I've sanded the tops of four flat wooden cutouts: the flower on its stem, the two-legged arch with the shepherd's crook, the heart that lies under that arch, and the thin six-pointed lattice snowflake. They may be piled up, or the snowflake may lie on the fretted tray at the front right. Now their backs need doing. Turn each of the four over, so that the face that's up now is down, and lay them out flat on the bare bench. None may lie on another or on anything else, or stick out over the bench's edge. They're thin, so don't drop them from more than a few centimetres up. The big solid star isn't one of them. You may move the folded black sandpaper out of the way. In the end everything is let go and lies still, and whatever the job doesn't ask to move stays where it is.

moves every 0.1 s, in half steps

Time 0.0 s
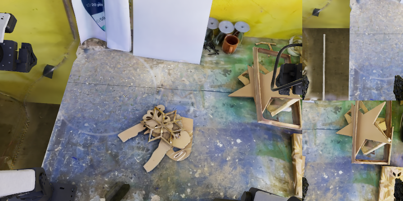C561 R592625333505587549600500491094 L416624350506586551600498491094

R482518515496492500500
R463536531494482500500
R463538533494482500500
R461544538493482498500
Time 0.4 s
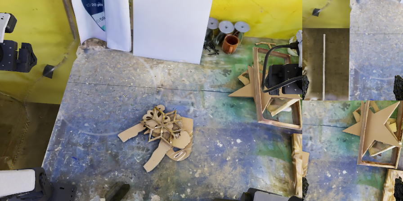C561 R586630336500589547600501499094 L416624350506586551600498491094

R456542542497480497500
R444548549497476497500
R461538538499482496500
R460538536499482496500
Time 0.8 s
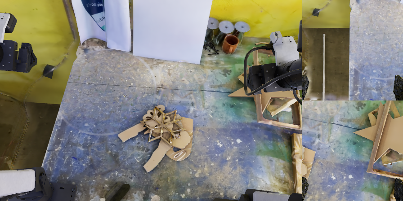C561 R578636342494590544599501511094 L416624350506586551600498491094

R452540533500482494500
R439548536498476494500
R453540528498482494500
R456540525500484494500
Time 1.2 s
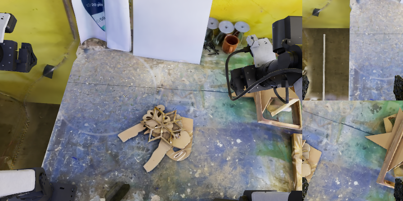C561 R569643345490591541597500523094 L416624350506586551600498491094

R450542521502482493500
R435552520500476494500
R451540518500482494500
R451540518500482494500
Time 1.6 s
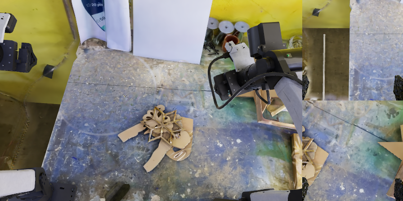C561 R559650347487591538594499534094 L416624350506586551600498491094

R447544513500482494500
R434554507499476492500
R448546504499482492500
R451544501499482492500
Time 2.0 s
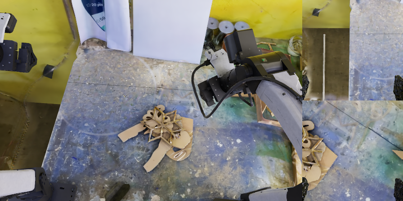C561 R549657347484592535589498545094 L416624350506586551600498491094

R449546495499482492500
R440556488495478493500
R453548490495482493500
R457548488495484493500
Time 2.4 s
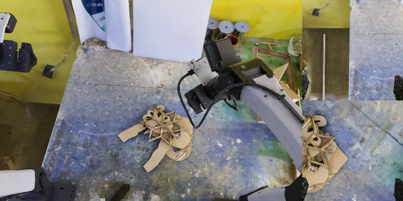C561 R540664345483593531584498554094 L416624350506586551600498491094

R453550483497482493500
R443560474494476489500
R458550479495482491500
R465552475494484489500
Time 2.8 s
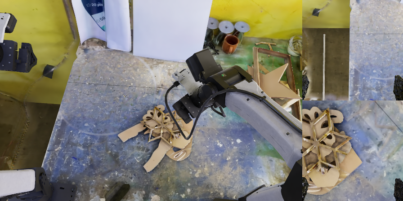C561 R532671340482595526578497563094 L416624350506586551600498491094

R467554468494482489500
R461562459491480486500
R470554466489482489500
R483550472489488489500
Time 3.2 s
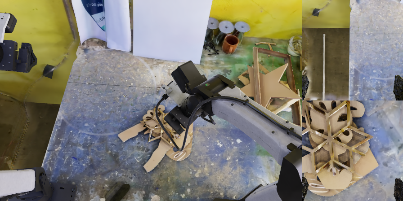C561 R526679335483597520571498570094 L416624350506586551600498491094

R493544475491490488500
R494544472489490487500
R497542474489490487500
R499536479491492488500
